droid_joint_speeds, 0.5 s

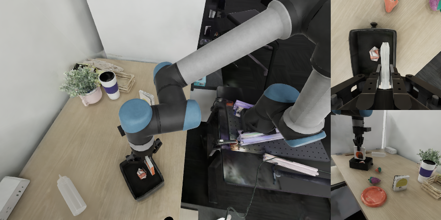R joints -163 -70 99 -120 -90 68, 522 305 175, 0 0 -100, -78 -63 0, 13. Camera 427 506 766, 7 -58 -81, -99 -12 0

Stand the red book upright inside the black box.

[0.00, 0.04, 0.03, -0.07, 0.00, 0.00, 1.00]
